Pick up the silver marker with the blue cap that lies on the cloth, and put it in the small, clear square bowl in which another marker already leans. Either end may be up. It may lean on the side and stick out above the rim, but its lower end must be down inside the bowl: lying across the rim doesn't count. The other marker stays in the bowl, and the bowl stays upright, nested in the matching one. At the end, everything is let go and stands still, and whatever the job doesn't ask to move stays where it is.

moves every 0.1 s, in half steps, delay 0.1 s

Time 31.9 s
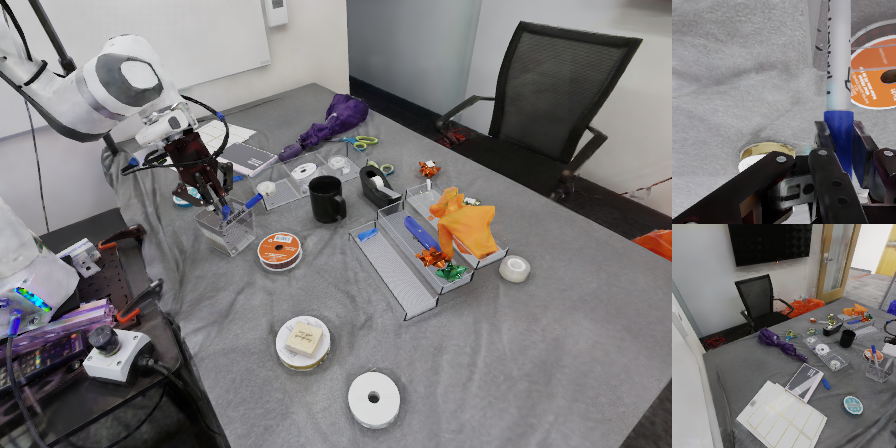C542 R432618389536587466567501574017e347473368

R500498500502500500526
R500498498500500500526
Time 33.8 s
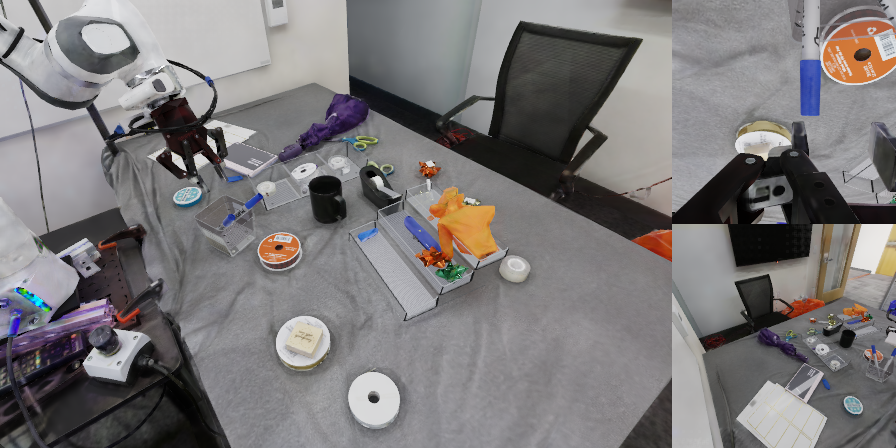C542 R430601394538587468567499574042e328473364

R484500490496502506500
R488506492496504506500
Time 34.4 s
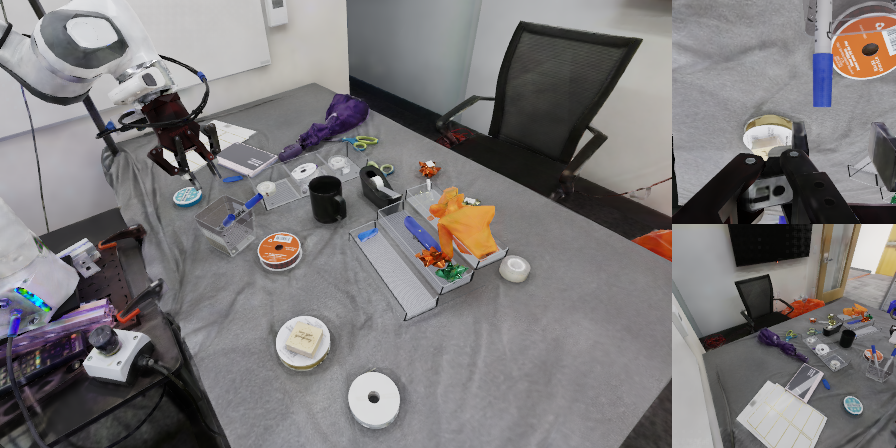C542 R427600393537587466567500574042e324474362

R502500504
R506500504
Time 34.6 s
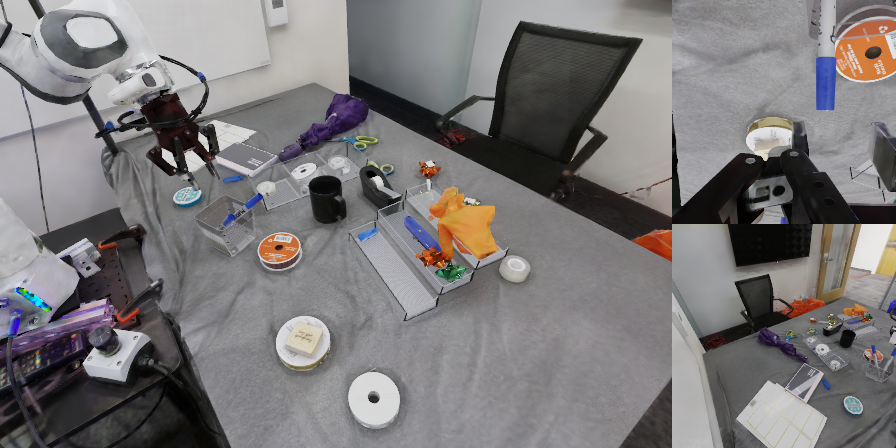C542 R427600393536587466568501574042e324474362

R506500504
R506500502
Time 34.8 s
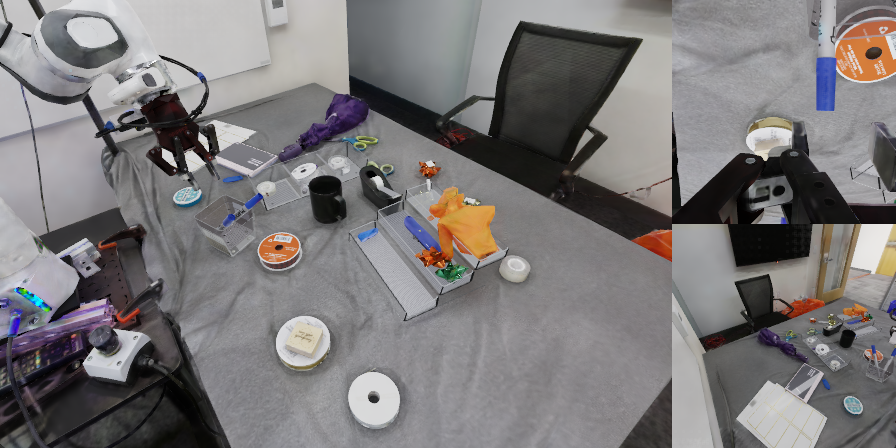C542 R427600393536587466568501574042e324474362

R504500502
hold
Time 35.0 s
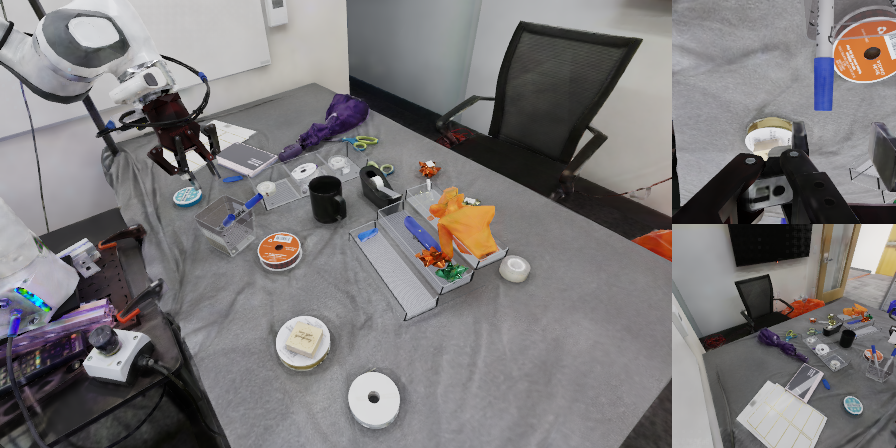C542 R427600393536587466568501574042e325474362

hold
hold
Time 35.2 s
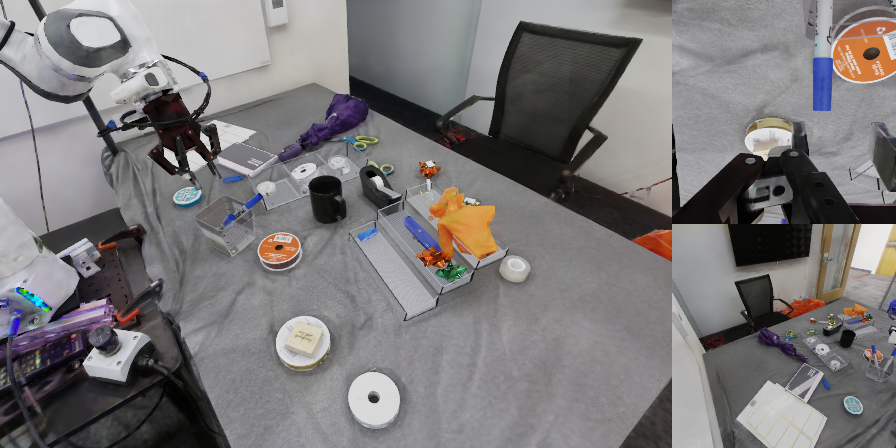C542 R427600393536587466568501574042e325474362

hold
hold
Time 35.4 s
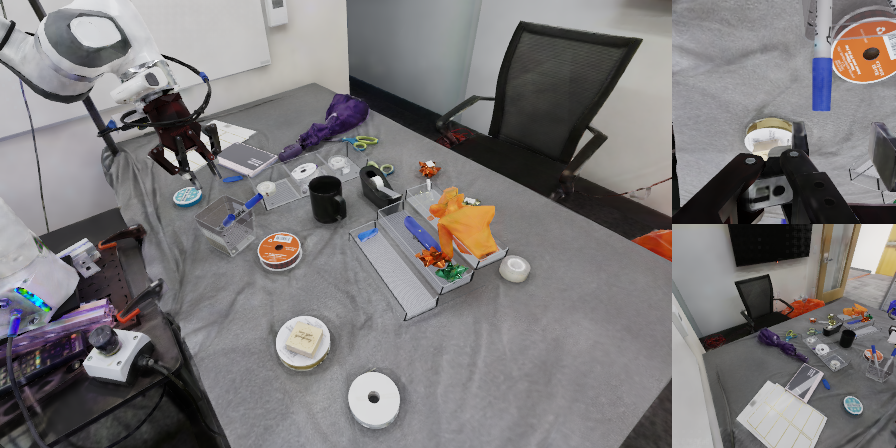C542 R428600393536587466568501574042e326474362

hold
hold
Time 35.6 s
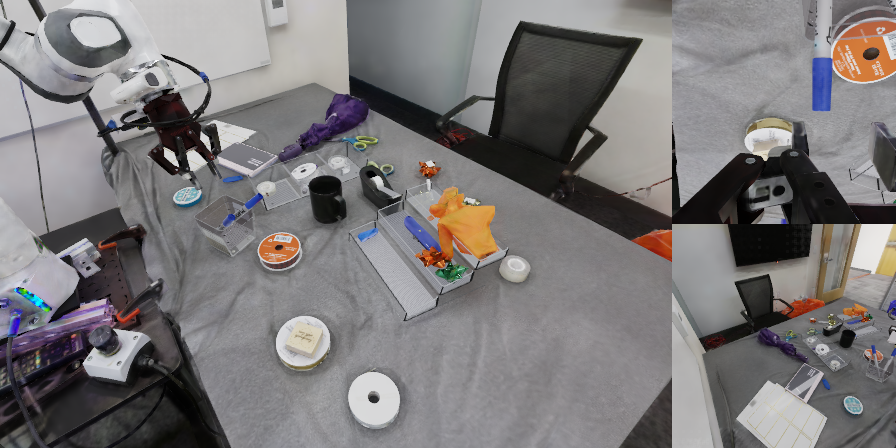C542 R428600393536587466568501574042e326474362

hold
hold
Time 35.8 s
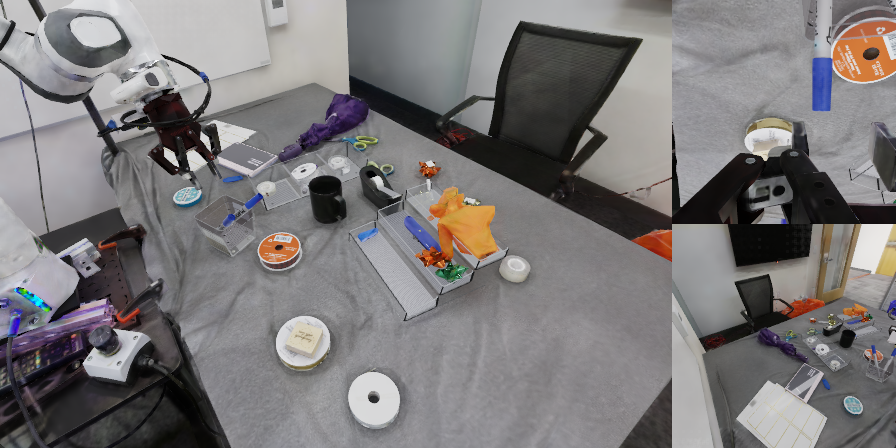C542 R428600393536587466568501574042e326474362

hold
hold
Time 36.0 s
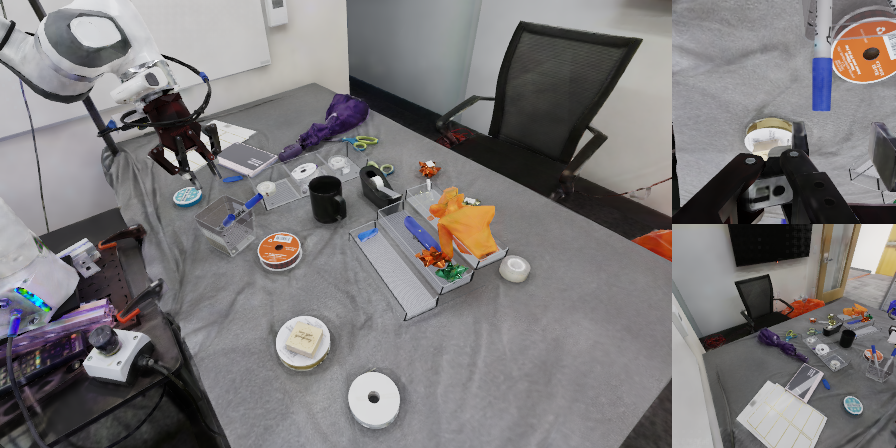C542 R428600393536587466568501574042e326474362

hold
hold
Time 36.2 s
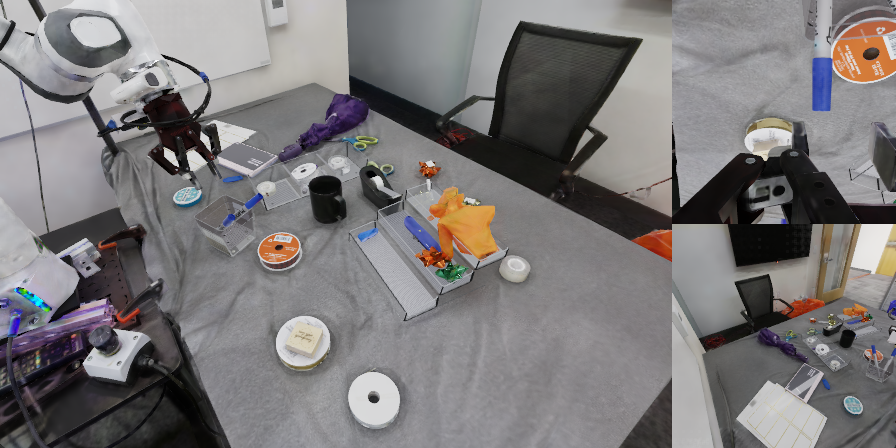C542 R428600393536587466568501574042e326474362

hold
hold
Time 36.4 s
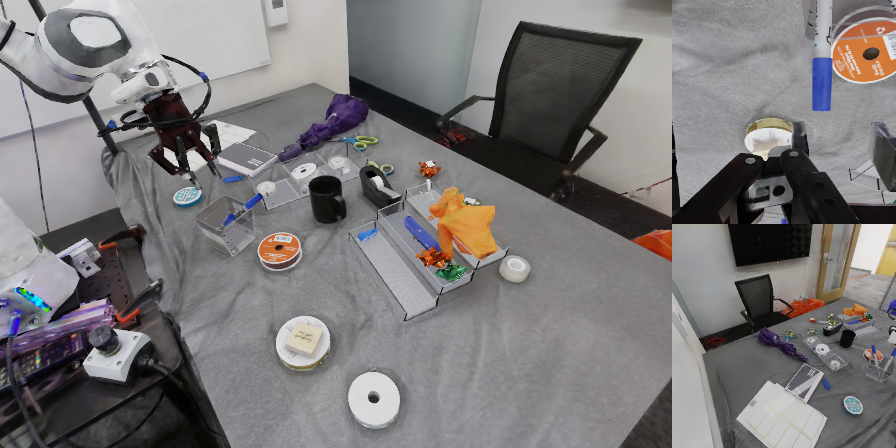C542 R428600393536587466568501574042e326474362

done
